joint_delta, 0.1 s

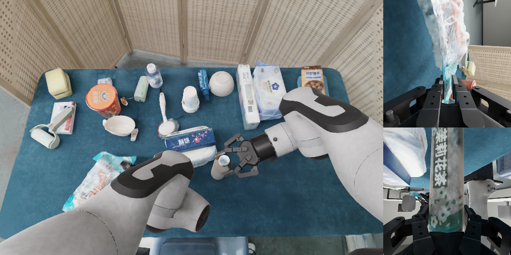R joints -2 16 -3 -131 53 92 -18, 391 -86 178, -40 84 -37, -90 -44 -2, 49. L joints -31 1 -4 -158 73 113 67, 364 226 132, 41 79 -46, 21 41 89, 11. Camera 234 -2 865, 37 3 -93, 10 -100 0

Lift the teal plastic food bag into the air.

R500490500490506488512460 L478425476489455422560489
